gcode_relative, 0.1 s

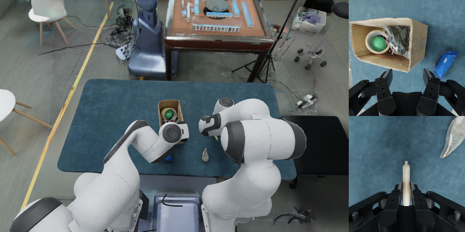R 417 -239 59, -2 -2 -100, -39 92 -1, 12. L 316 46 223, 41 12 -90, -88 -21 -43, 56. Camera -114 -19 1136, 51 3 -86, 6 -100 0

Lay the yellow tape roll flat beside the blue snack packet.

T1 G91 G1 X-12.9 Y-6.1 Z0.1 A0.0 B0.0 C-2.2 S0.0
T2 G91 G1 X14.7 Y-0.7 Z-0.9 A0.2 B-1.1 C1.5 S30.2
